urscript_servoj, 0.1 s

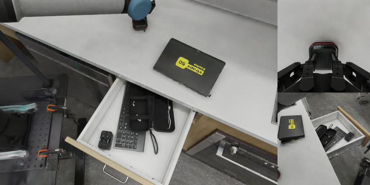R joints -156 -55 75 -114 -80 -67, 594 459 64, 0 20 -98, 100 2 0, 30. Camera 531 -243 653, 4 45 -89, 100 -8 0
servoj([-2.7231, -0.9621, 1.3106, -1.9956, -1.3916, -1.1624])
rq_move(165)

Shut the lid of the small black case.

servoj([-2.7168, -0.9469, 1.3056, -2.0080, -1.3926, -1.1563])
